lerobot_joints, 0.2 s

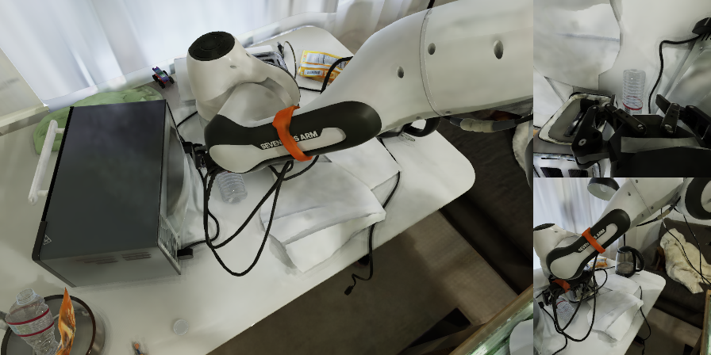R joints 24 43 4 -83 -9 129 44, 654 328 108, 5 -3 -100, 18 98 -2, 84. Camera 236 495 768, 45 -29 -85, -52 -85 1
{"j1.pos": 23.8, "j2.pos": 43.1, "j3.pos": 4.5, "j4.pos": -82.9, "j5.pos": -8.6, "j6.pos": 128.6, "j7.pos": 43.7, "grip.pos": 100}

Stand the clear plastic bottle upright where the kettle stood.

{"j1.pos": 23.0, "j2.pos": 46.8, "j3.pos": 4.9, "j4.pos": -76.9, "j5.pos": -8.0, "j6.pos": 126.7, "j7.pos": 41.7, "grip.pos": 100}
